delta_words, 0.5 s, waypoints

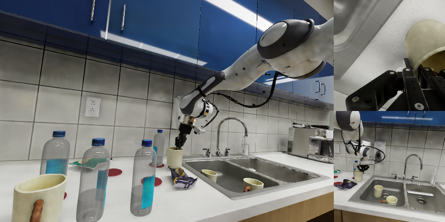R 75 177 803, -26 96 8, -45 -4 -89, 9. Camera 271, -1 -6 100, 100 -8 0

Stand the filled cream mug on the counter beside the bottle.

R right 2 down 3 away 6 tipaway 2 tipright 1 close 9
